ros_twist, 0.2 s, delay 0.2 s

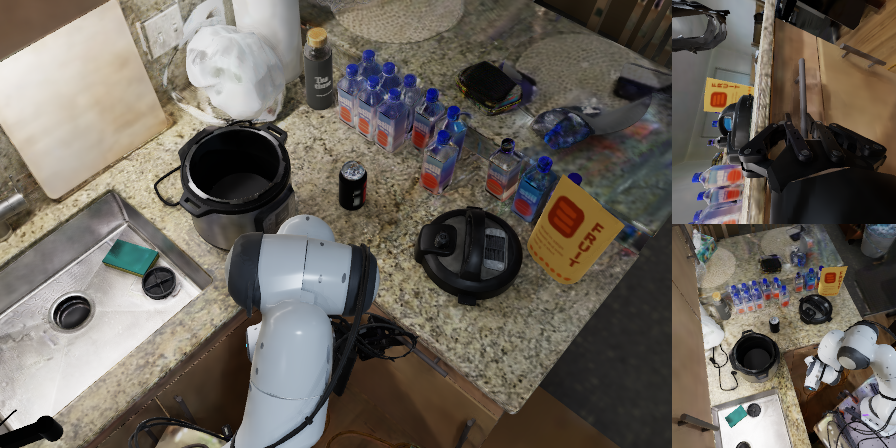R 466 -88 79, 47 -85 -24, -30 11 -95, 30. Camera -153 -152 1422, 53 18 -83, 31 -95 -1

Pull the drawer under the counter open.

twist: {linear: {x: 0.000, y: 0.000, z: 0.000}, angular: {x: 0.00, y: 0.00, z: 0.00}}
gripper: {position: 0.030}
